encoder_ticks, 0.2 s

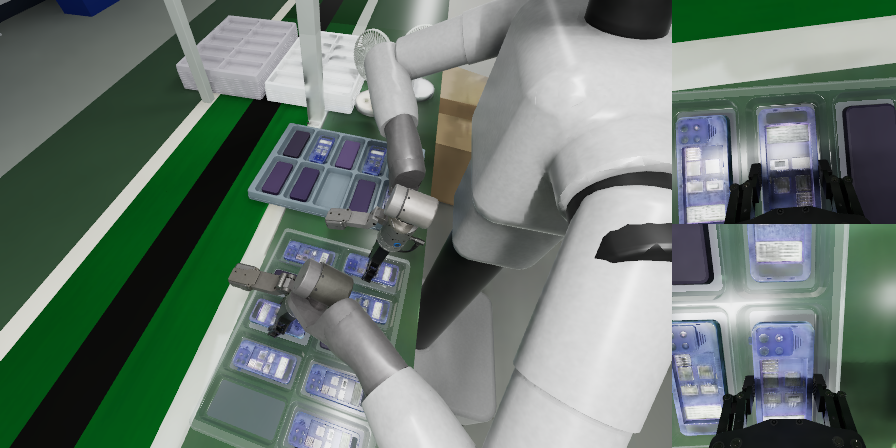R joints 63 3 -111 -104 142 -26 -79, 215 60 40, 20 -1 -98, -7 -100 -1, 55. L joints -14 52 45 -112 -95 38 56, 386 231 40, 44 -2 -90, -5 -100 0, 55. Camera 205 425 714, 15 -56 -81, -97 -25 0
2763,2085,780,866,3668,1751,1145,55,1885,2642,2563,775,967,2475,2683,55

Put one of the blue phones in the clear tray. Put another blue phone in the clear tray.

2752,2083,768,883,3662,1757,1159,14,1889,2635,2572,793,985,2469,2666,14
